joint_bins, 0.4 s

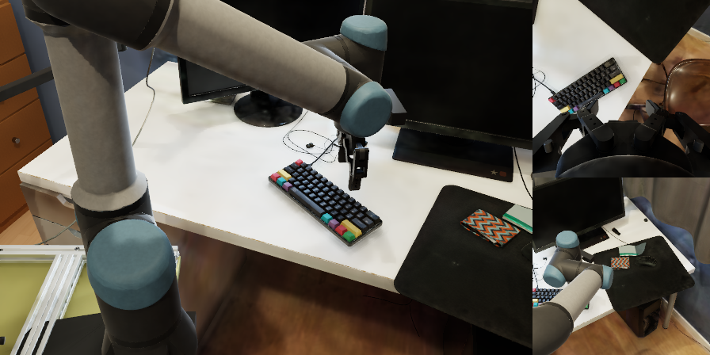R joints -157 -88 121 -123 -90 19, 298 -358 192, 0 -1 -100, -100 -8 0, 85. Camera -502 -176 785, 80 -2 -60, -2 -100 0

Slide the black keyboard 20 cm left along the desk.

150 161 112 111 128 116 255
